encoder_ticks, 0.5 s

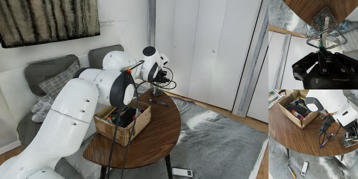R joints 4 44 6 -68 3 159 -10, 911 134 130, 67 17 -72, -25 97 0, 8. Camera -49 -351 583, 72 53 -45, 57 -82 -5
2091,2549,2118,1273,2077,3857,1932,8

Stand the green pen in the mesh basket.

2089,2547,2120,1271,2077,3855,1931,26
